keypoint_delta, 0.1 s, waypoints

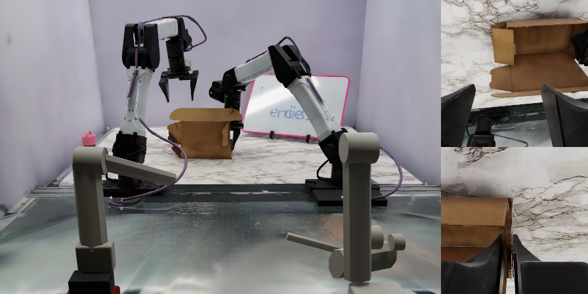R 38 423 1419, -3 98 19, 100 3 -1, 8. L -145 246 1437, 9 97 22, 100 -8 -4, 82. Camera 461, 0 29 96, 100 0 0

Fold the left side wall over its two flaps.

R501504497510500501495499503 L495549521505499475515505481
